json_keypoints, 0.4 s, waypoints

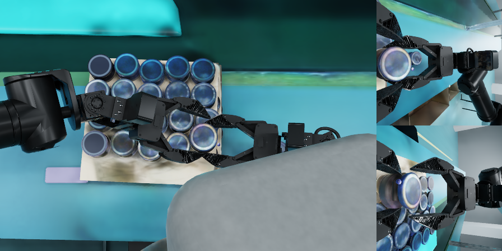R 261 33 180, 12 96 -24, 99 -12 0, 58. L 263 28 213, -14 -87 -47, -99 17 -2, 75. Camera 140 66 948, 19 0 -98, 0 -100 0
{"right": {"points": [247.0, -82.3, 208.2, 222.3, 38.0, 179.5, 299.4, 28.9, 179.8]}, "left": {"points": [279.3, 132.0, 269.7, 215.8, 35.7, 211.8, 309.6, 19.8, 213.6]}}

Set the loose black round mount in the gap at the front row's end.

{"right": {"points": [246.2, -83.1, 208.7, 232.2, 36.4, 180.0, 291.6, 28.4, 180.4]}, "left": {"points": [275.7, 136.5, 262.3, 232.1, 33.6, 209.4, 291.2, 25.6, 209.9]}}
